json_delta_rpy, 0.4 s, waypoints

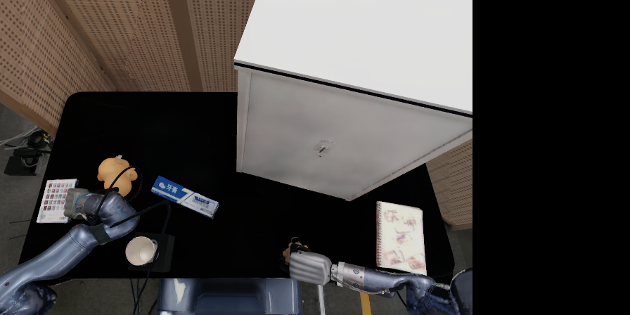R 233 -224 51, 17 -1 -99, 2 100 0, 60, tips -9 92 124, -20 140 143, -21 85 84, -35 80 71, -51 87 61. L 416 375 108, 46 -28 -84, 0 95 -31, 95, tips -18 81 135, -13 161 136, 6 84 83, 22 84 71, 39 90 64. Camera 218 -34 886, 38 -1 -93, 0 -100 1

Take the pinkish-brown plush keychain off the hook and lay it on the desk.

{"right": {"position": {"x": -3.6, "y": 0.9, "z": -13.3}, "rotation": {"roll": 0.2, "pitch": 0.1, "yaw": 0.0}, "grip": 0.15, "thumb": {"thumb_x": -0.1, "thumb_y": -0.5, "thumb_z": 0.6}, "index": {"index_x": 0.0, "index_y": -0.1, "index_z": 0.0}}, "left": {"rotation": {"roll": 0.1, "pitch": -0.1, "yaw": 0.0}}}
